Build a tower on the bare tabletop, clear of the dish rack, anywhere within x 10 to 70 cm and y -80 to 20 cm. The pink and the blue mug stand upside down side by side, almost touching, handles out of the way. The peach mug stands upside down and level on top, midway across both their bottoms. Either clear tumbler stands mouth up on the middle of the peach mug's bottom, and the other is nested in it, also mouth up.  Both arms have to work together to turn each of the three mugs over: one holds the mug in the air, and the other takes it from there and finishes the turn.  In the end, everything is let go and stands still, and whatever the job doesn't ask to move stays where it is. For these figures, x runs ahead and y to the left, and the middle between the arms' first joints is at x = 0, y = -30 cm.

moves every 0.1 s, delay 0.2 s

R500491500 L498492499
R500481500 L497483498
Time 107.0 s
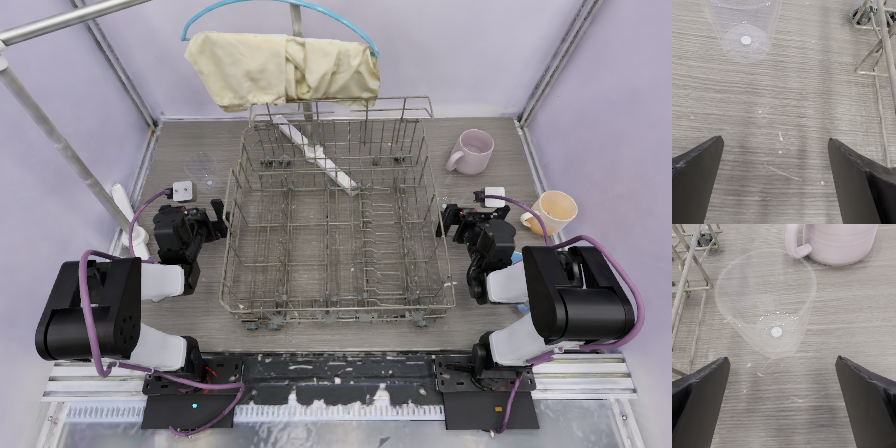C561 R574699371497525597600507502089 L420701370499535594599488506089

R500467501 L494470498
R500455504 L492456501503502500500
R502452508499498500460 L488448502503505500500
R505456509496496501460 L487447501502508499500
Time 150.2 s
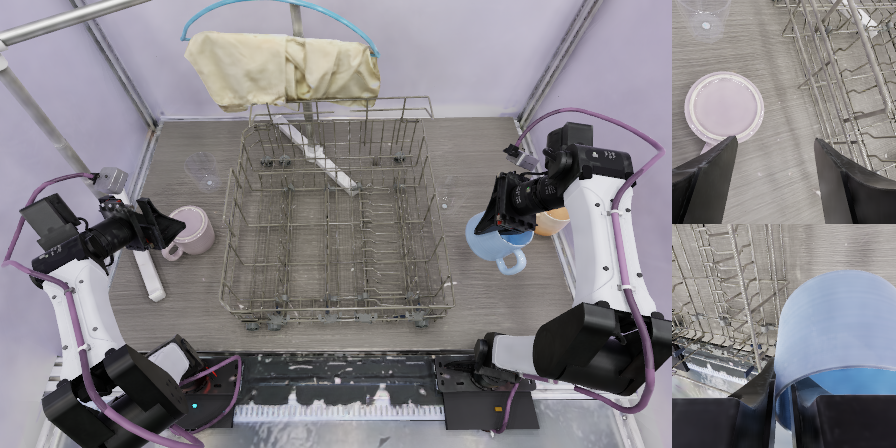C561 R568663339460587530590543493009 L414666346540543581590465474066

R456459514501504521491 L534461502499491475500
R455460515501504522491 L534463501499491475500
R454460515501503523491 L534464501499491475500
R454460516501503523491 L534467501499491475500
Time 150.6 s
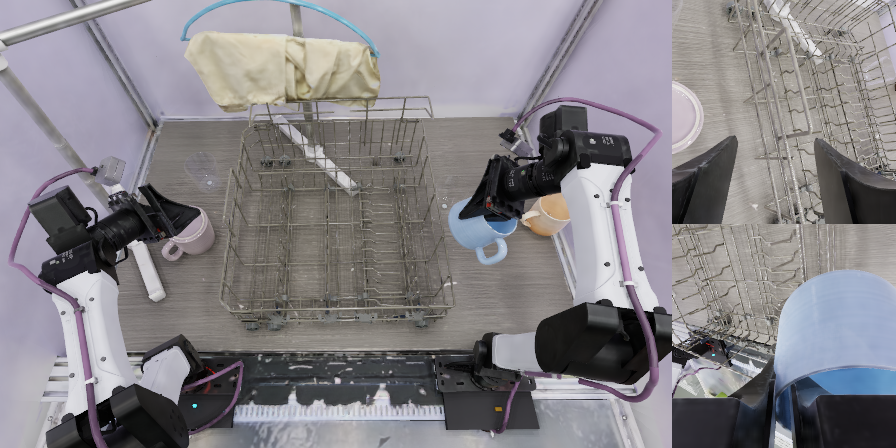C561 R556653343448580531581558487009 L428654345547533582577440480066

R454459518503502523491 L534472501498491474500
R453458520503502524491 L534479501497492473500
R452457520504501524491 L534483501496493472500
R451456520504500525491 L535485502497494471500
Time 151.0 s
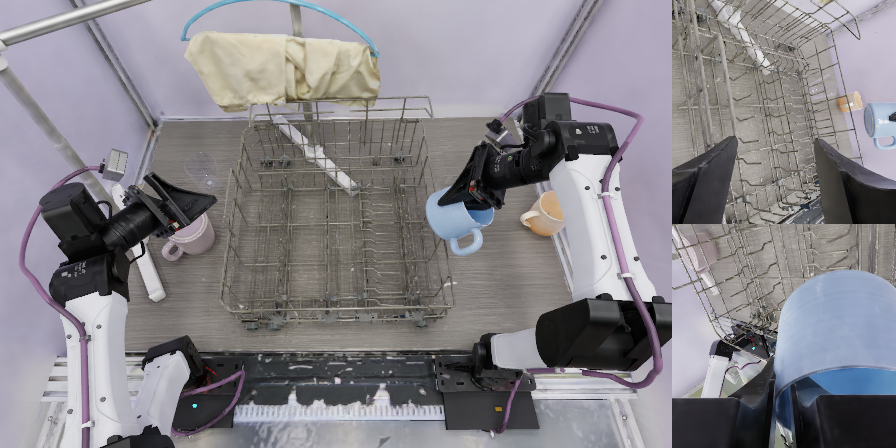C561 R545647346437572530570569481009 L442644343552522582561423482066

R450455520504499525491 L535484504498494471500
R450454520504498526491 L535483505500495470500
R450453520504497526491 L534481506501495469500
R450452519505496526491 L534479507502495469500
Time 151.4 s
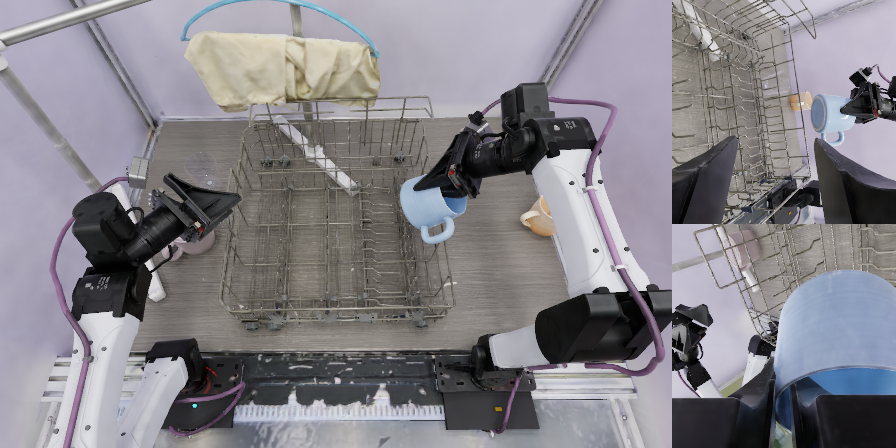C561 R534642350428563529558578476009 L454641341559515580542410486066

R450451517505496526491 L534477507503495468500
R450450515505495526491 L533473507504494468500
R450449514505494527491 L532473508504493467500
R451451513504493527491 L530472509504492466500
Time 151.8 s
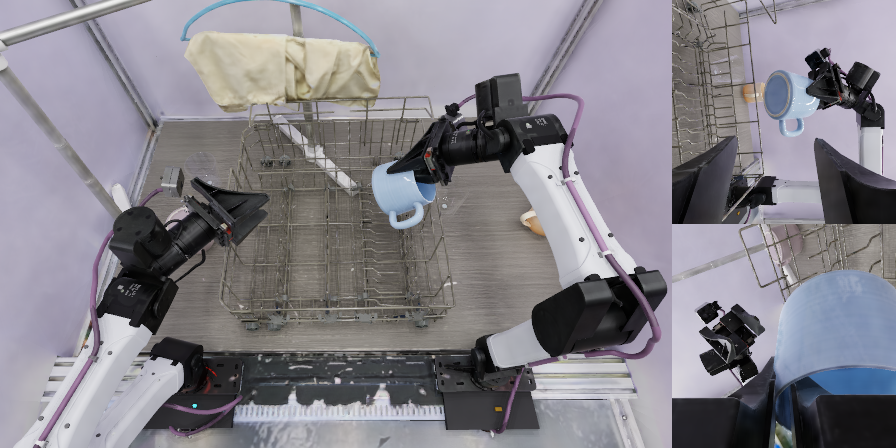C561 R522636356419551528544585473009 L469639338565502576517402488066

R452453512504492526491 L529474509503491466500
R465460506504493521491 L513475509503489473500
R469462504504493520491 L498475507505489479500
R472463502505493518491 L485473505507489484500
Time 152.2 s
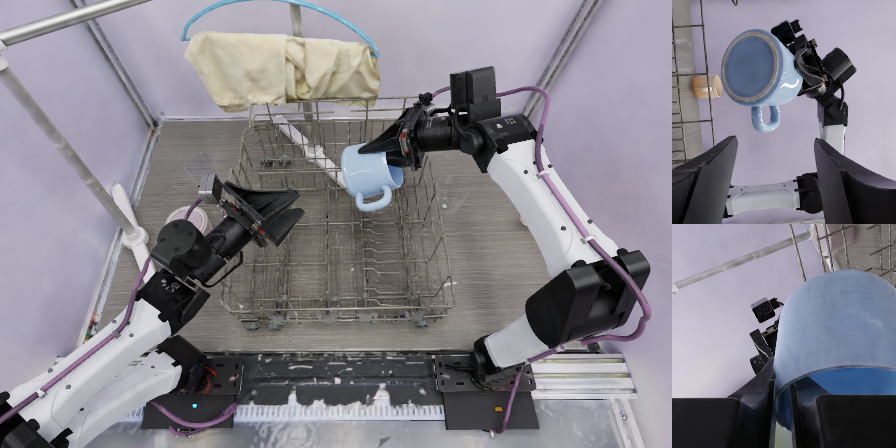C561 R507629361410535525527592470009 L486638339566490574492401494066

R472463501506493518491 L484479504506490489500
R477468498506493515491 L487489502504493492500
R480468497506494514491 L489494501502494494500
R484469496507494513491 L491495501502495495500
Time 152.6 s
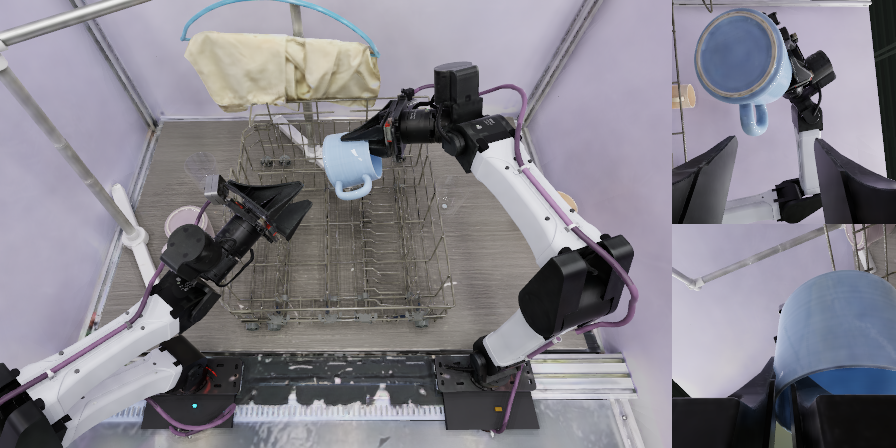C561 R500625364406526523518593467009 L485632340560481578483402489066

R484471496507494512491 L495495500502497497500
R485473495507494511491 L497496500
R486474494507494511491
R487472493508495510491 L501502499
